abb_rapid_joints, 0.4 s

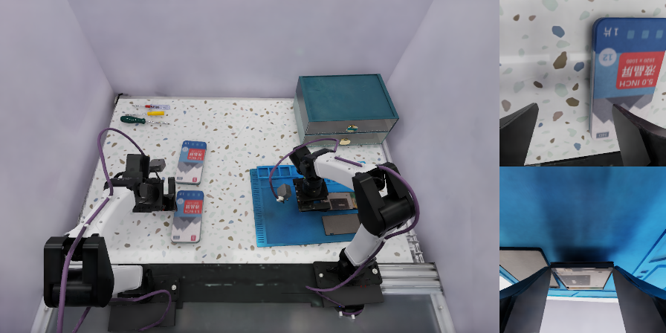R joints 20 98 55 -52 7 -70, 244 -269 34, -4 -14 -99, 100 0 -5, 69. L joints -4 75 42 -36 7 -3, 241 262 66, 35 -16 -92, -8 -99 14, 80. Camera -158 30 957, 51 -6 -86, -8 -100 2
T_ROB_R: MoveAbsJ [20.4,97.8,54.7,-52.0,6.5,-69.8], vmax, fine, tool0;
T_ROB_R: g_MoveTo 69.2;
T_ROB_L: MoveAbsJ [-4.5,74.8,41.7,-35.6,7.4,-2.6], vmax, fine, tool0;
T_ROB_L: g_MoveTo 79.6;

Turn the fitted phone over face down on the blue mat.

T_ROB_R: MoveAbsJ [19.3,97.9,53.0,-45.8,0.1,-72.0], vmax, fine, tool0;
T_ROB_R: g_MoveTo 58.4;
T_ROB_L: g_MoveTo 79.1;
